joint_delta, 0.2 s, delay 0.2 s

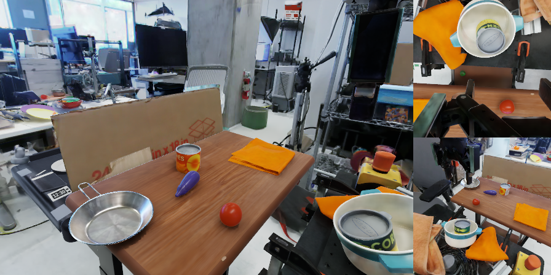R joints 4 -33 16 -163 5 125 9, 295 88 245, -8 -9 -99, -9 99 -8, 76. Camera 261 417 303, 60 -71 -36, -75 -66 5

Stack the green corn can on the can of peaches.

R496636479521471531398499
